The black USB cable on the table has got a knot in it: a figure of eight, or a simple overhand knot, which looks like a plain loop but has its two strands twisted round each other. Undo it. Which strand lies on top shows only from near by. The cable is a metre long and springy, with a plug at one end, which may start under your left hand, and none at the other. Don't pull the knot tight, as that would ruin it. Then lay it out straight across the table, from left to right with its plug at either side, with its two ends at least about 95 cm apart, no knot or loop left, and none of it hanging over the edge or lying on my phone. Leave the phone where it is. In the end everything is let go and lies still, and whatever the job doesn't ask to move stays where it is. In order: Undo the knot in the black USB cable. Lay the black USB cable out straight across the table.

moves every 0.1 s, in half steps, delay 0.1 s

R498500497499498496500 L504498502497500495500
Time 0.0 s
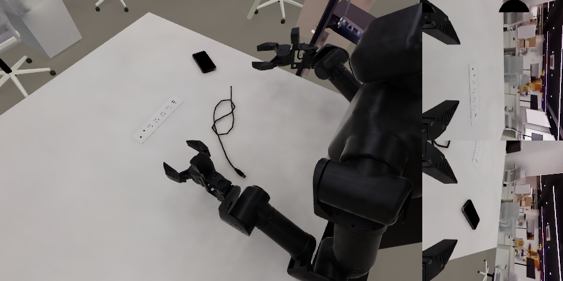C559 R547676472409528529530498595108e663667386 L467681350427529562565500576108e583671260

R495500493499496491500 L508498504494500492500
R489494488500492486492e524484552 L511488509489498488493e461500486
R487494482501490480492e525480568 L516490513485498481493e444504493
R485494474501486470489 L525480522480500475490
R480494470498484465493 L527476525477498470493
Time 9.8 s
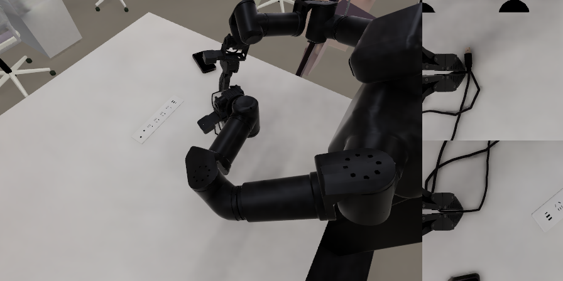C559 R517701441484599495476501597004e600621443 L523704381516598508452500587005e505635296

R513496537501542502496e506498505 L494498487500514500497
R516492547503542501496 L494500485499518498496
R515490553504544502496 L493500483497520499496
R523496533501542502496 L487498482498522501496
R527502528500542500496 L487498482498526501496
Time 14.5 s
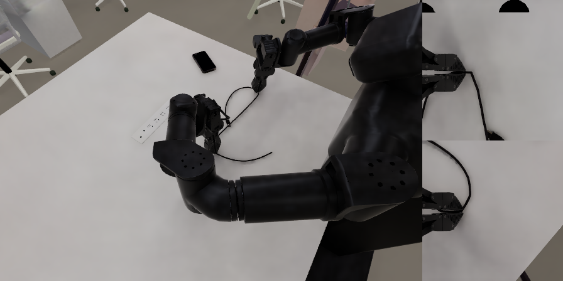C559 R559704445501600506600499508012e641627450 L506701359510599486582500558005e497610291

R494506499488524501500e494482509 L504504499502528499497
R498506501495524503500 L500504493499530498497
R504506502499524503500 L495504486499534498497
R508508502500522500500 L488504476501534497497
R514508503500520500500 L486502469501536497497
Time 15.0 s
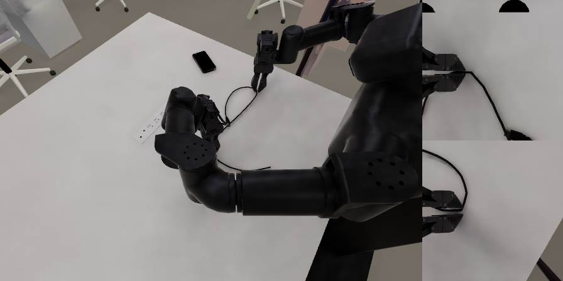C559 R559703445499600500599501487011e640625451 L504701356505599484595500531005e497610295

R517508503499518498500e503486505 L479504463499536498497e499502496
R521508505501518497500e502482506 L471506454498536501497e496482491
R524506510502520496500 L464504447496540505497
R528508512501520494500 L458502439495538506497
R519508504501518497500 L472502442496536501497
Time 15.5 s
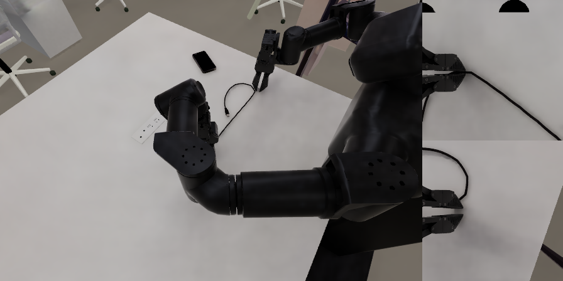C559 R562704446500600501596500471012e641624452 L498702349500599484600500501005e497607293

R506500498499516503500 L485500454498534497497
R506500498498512501500e501488504 L485502450498532497497e497448461
R507500500498510501500e499484506 L482502446497528499497e498438462
R508500502501510502500 L472502439496526501497
R507500503501512502500 L473502441497526499497
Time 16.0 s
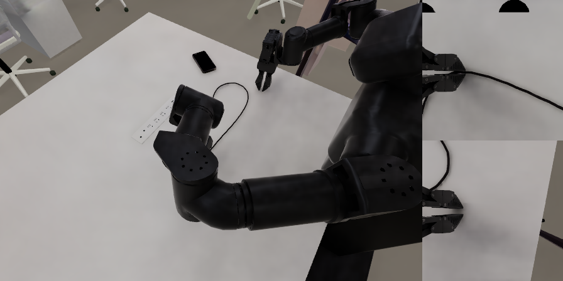C559 R565705448501600500591500458012e642622452 L491703338495599485596501473005e496597283

R506500501500512500500 L475504439497524499497
R506500501498510501500 L476504441496522498497
R506500501498508501500 L476504444496518498497
R507500503501506502500 L475504442497514499497
R504500502501504502500 L475504442497510499497
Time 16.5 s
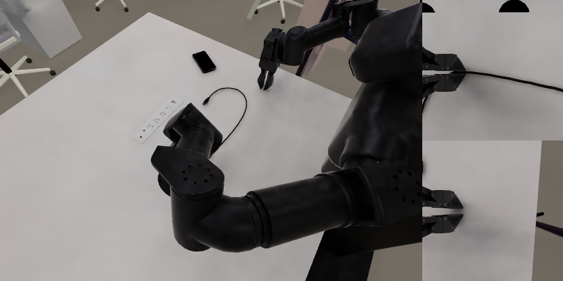C559 R567705450501600500586499448012e643622452 L482703325491599486588501453005e498590272

R505500504499504503500 L475504442496508498497
R503500505 L474504448499506498497
R503500505 L477504453
R500500500500500500500 L484502463497500499497
R500500500 L488502472497502499497
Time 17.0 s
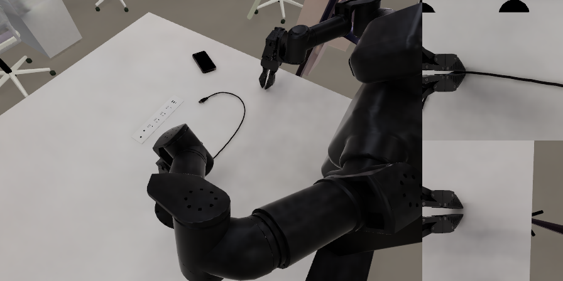C559 R569704451501600500584500445012e645621452 L475704313490599486585501447005e500588261

R500500500501502502500 L489502474
L492502474499502498497
R499500498 L492502478
L494502480
R496500498 L497502485
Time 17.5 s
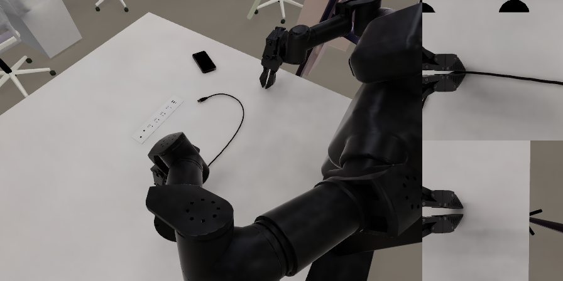C559 R570704452501600501583500444012e645621452 L473704309490599487583501445005e502587258

R496500498 L497500485
R499500498 L494500485499502498497
L494502485
L499502488
L502502492
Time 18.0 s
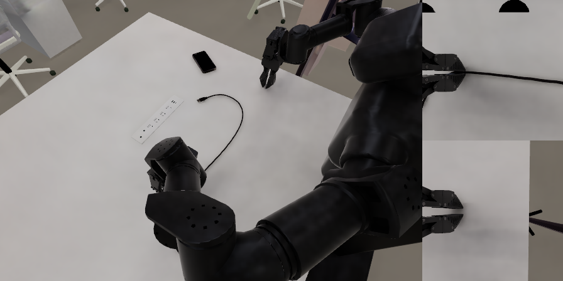C559 R570704452500600501583500444012e645621452 L471704307489599487582501443005e502587256

L503502493
L503502493
L503502493
L504502495
L502500496
hold
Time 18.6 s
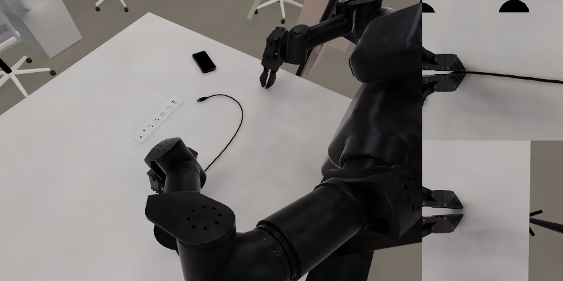C559 R570704452500600501583500445012e646620452 L471704307490599487583501444005e502587256

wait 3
R498496501500498500508 L500500500500500500516
R497492499498494501508 L500500500500500500516
R496482501498484501514 L500500500500500500526
R491474504500476500510 L500498500500500500519
R483470504500468500512 L500492500499498498517
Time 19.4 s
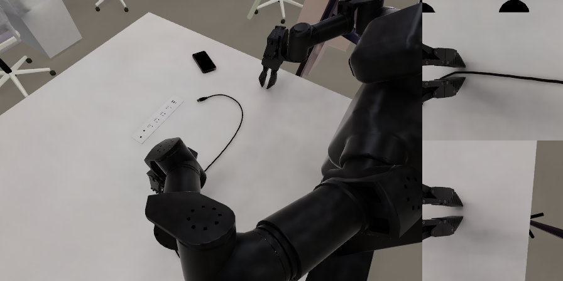C559 R569702451500600499589500455025e646619453 L471704306490599486583501444028e503587255

R478470503500460500508 L500486500501498497510
R471472503501452502509 L498478497502494499509
R463476503501448502506 L498474494504492499506
R457482501503444501507 L504476485504484499506
R446488496503442501505 L507478475504478499500
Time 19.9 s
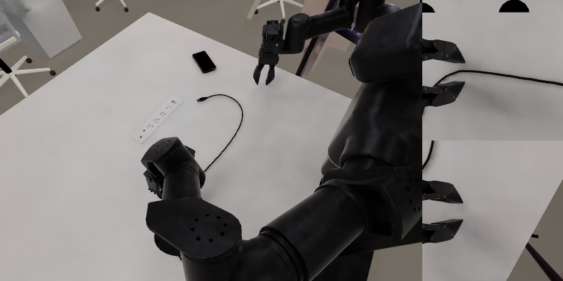C559 R563697450500600499600500494036e644617454 L472700305492599487586500449041e504587252

R439492493501442502506 L512486465504470499505
R434494492501444502505 L514492456504464499500
R431496492501444502506 L514496454506460501505
R430496490500442500505 L514496454506458501500
R429496493501444502506 L516496453506460501505
